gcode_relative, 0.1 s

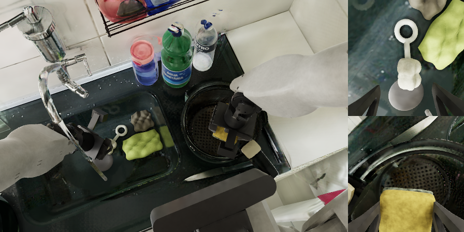R 320 -165 235, -10 13 -99, 63 78 4, 65. L 466 185 65, 3 -35 -94, -77 -61 20, 67. Camera 135 63 1125, 30 -12 -95, -36 -93 0

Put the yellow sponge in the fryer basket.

T1 G91 G1 X0.2 Y0.0 Z-14.6 A-0.5 B1.3 C0.0 S60.3
T2 G91 G1 X0.2 Y-4.6 Z-8.5 A-0.1 B-0.1 C-0.2 S68.3
